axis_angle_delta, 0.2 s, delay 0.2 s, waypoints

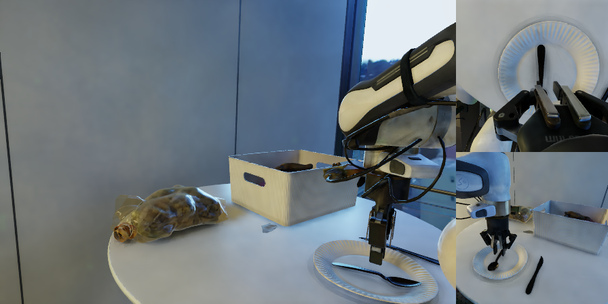R 229 -98 48, 0 5 -100, 23 -97 -5, 30. Camera 35 476 327, 74 -65 -15, -66 -75 3

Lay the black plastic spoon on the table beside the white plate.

position: -0.2 0.8 0.0; rotation: 0.53 0.02 0.84 1.8; gripper: 3.0
